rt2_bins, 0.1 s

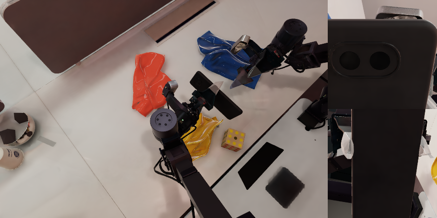R 243 -53 215, 2 100 -1, 25 -2 -97, 88. L 278 46 205, 10 -99 -7, -18 -8 98, 76. Camera 168 316 743, 28 -25 -93, -66 -75 0

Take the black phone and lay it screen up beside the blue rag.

0 128 128 128 128 128 128 0 127 125 128 127 128 126 155
